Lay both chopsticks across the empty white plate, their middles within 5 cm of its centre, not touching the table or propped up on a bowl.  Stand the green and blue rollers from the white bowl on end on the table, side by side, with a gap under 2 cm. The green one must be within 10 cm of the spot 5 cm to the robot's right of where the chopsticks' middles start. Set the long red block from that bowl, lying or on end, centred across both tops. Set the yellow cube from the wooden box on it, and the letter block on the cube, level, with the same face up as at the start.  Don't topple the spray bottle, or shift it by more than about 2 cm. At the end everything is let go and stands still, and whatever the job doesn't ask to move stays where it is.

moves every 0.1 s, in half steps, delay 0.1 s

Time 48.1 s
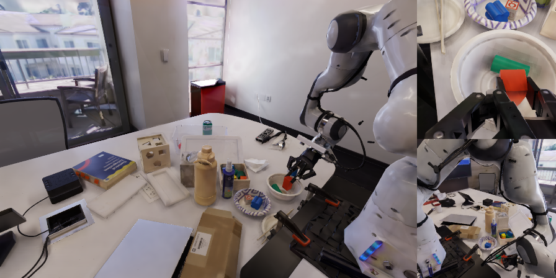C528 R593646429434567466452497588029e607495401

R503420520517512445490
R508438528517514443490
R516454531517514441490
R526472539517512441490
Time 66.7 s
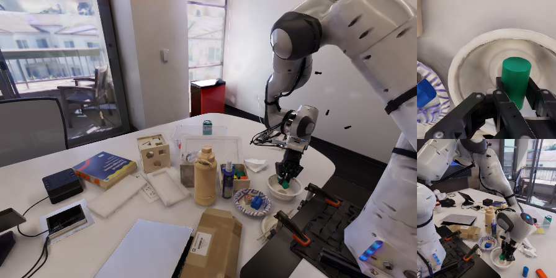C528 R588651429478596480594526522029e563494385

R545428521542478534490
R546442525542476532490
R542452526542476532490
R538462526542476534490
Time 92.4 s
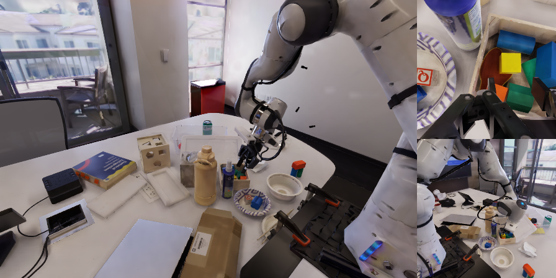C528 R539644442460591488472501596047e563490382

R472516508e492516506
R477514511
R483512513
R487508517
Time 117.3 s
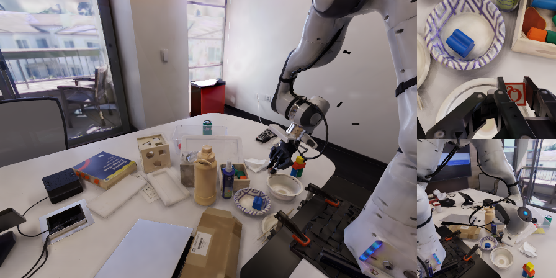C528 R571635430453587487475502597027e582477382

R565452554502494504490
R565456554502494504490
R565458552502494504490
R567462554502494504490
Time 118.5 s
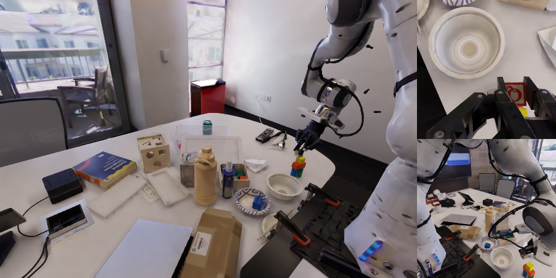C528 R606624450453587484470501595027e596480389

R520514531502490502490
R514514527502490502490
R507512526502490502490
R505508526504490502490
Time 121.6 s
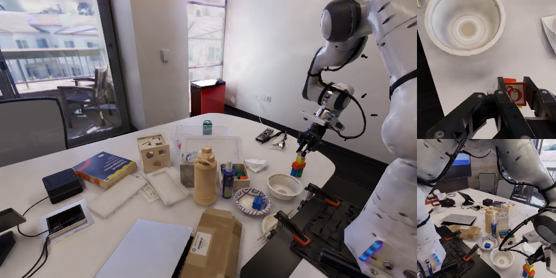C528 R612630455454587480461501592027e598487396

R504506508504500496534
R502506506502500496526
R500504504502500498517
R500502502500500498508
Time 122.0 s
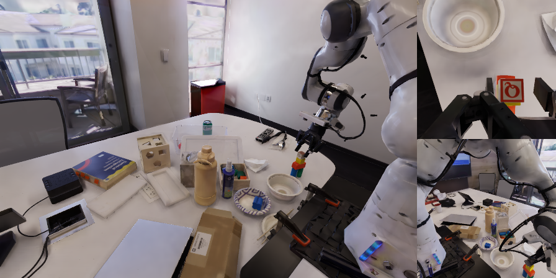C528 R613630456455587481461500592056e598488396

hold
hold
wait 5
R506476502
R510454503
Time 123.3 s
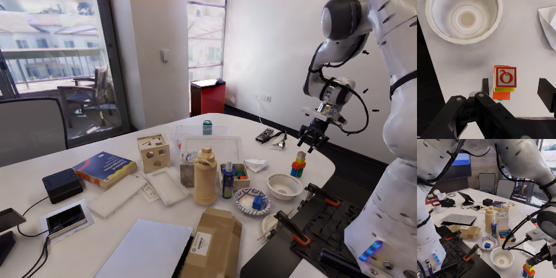C528 R617623459459589482460500592061e598485394

R502376492496502508508
R493418486496502508500
R489458481496502506500
R489482477494502504500
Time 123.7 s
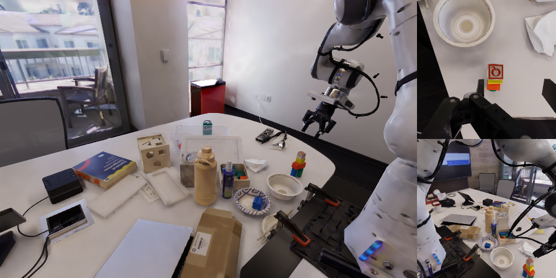C528 R619607462457589483460498592070e600478388

R489490475492502504500
R489490477492502504500
R489488483
R491488488
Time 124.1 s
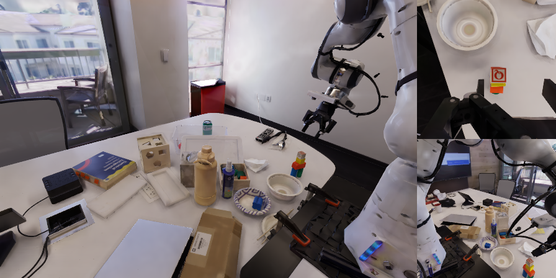C528 R618607459457588481460501592070e600477387

R494488494
R496490496
R498494500
hold
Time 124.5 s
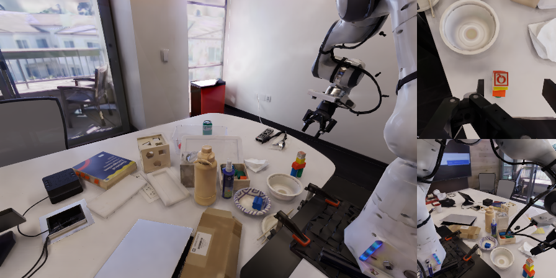C528 R617605458456588481461501592070e600476386

hold
R502504502
R502504502
R504504502
R504504502
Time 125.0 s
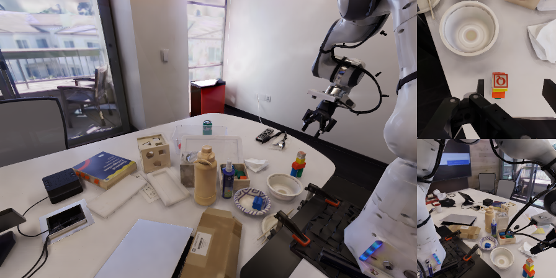C528 R617605458455587481461500592070e601476386

R504502502
R502502502
hold
hold
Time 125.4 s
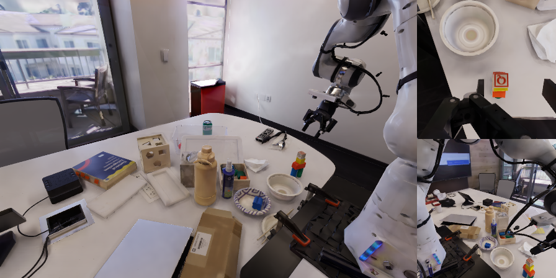C528 R617605458455587481461500592070e601476386

hold
hold
hold
hold
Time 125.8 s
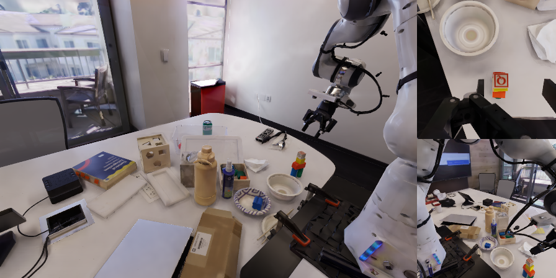C528 R617605458455587481461500592070e601476386

hold
hold
hold
hold
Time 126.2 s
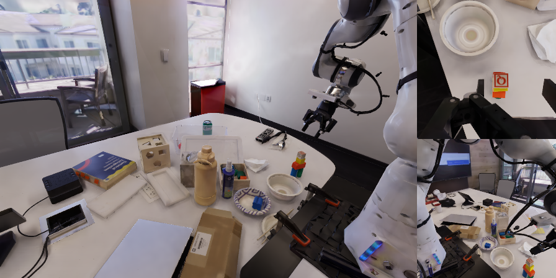C528 R617605458455587481461500592070e601476386

hold
hold
hold
hold
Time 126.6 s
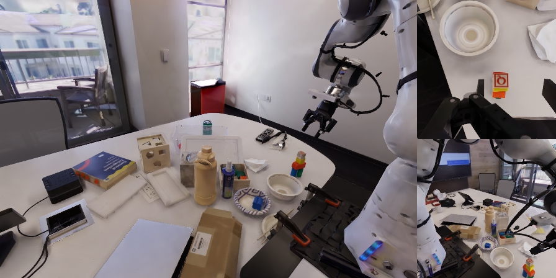C528 R617605458455587481461500592070e601476386

done
